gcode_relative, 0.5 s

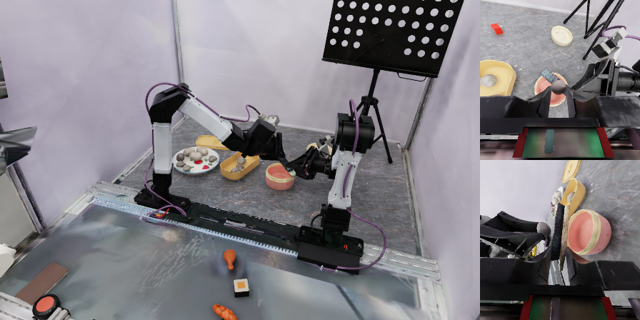R 246 -118 104, 30 94 -18, 33 -27 -90, 32. L 257 -69 142, 86 -34 -38, -25 -93 27, 32. Camera -778 -256 817, 79 26 -56, 32 -95 0

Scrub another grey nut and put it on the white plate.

T1 G91 G1 X0.0 Y0.0 Z0.0 A0.0 B0.0 C0.0 S0.0
T2 G91 G1 X0.5 Y0.0 Z0.0 A0.2 B0.0 C0.0 S0.0
